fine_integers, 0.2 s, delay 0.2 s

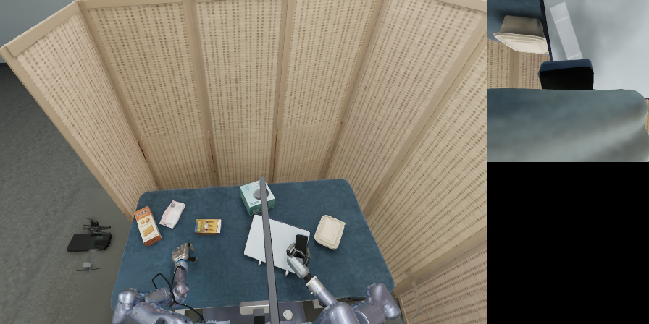R 369 -225 160, 83 -42 -37, 43 90 -6, 54, tips -27 90 123, -42 136 140, -45 75 100, -54 73 77, -71 74 70. L 401 306 40, 25 -57 -78, 88 47 -5, 37, tips -2 93 119, 15 125 148, 22 79 88, 35 79 70, 53 83 64. Camera -86 28 1276, 68 1 -74, -2 -100 -3
36908,-22484,15983,3924,19319,-3521,5425,-2691,9030,12261,-4189,13629,14018,-4481,7533,9953,-5382,7320,7739,-7119,7411,6997,40106,30631,3991,12928,21939,-5157,3707,-183,9296,11903,1517,12527,14824,2250,7850,8816,3486,7854,7014,5298,8322,6427

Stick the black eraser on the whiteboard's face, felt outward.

37751,-17284,14748,3264,19377,-3413,2995,-2694,9022,12269,-4186,13679,14020,-4481,7534,9953,-5382,7320,7739,-7119,7411,6997,40088,30652,3973,12929,21936,-5153,3554,-179,9280,11929,1515,12553,14830,2250,7850,8815,3485,7855,7010,5298,8322,6426
